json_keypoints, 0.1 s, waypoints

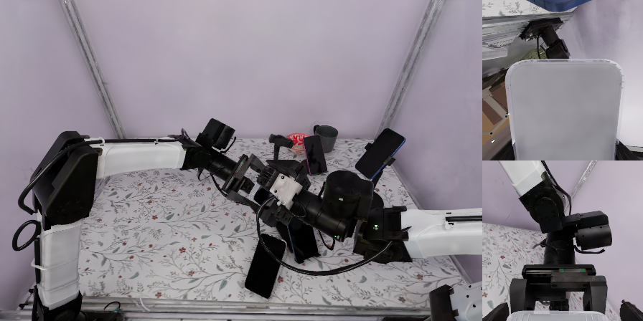R 209 -23 284, 64 76 -6, 67 -52 54, 93. L 238 -36 222, -47 -85 -23, 69 -52 51, 76. Camera -174 4 668, 76 3 -64, 2 -100 -2
{"right": {"points": [132.2, -114.2, 291.1, 171.7, 6.8, 253.6, 247.2, -52.1, 314.3]}, "left": {"points": [294.1, 65.8, 250.1, 270.5, -61.2, 246.9, 204.8, -11.6, 197.8]}}

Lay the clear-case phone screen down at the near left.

{"right": {"points": [127.8, -121.3, 286.1, 166.4, -0.9, 245.1, 243.2, -58.8, 306.7]}, "left": {"points": [294.1, 65.6, 253.2, 264.7, -57.3, 247.3, 210.3, -16.1, 205.1]}}
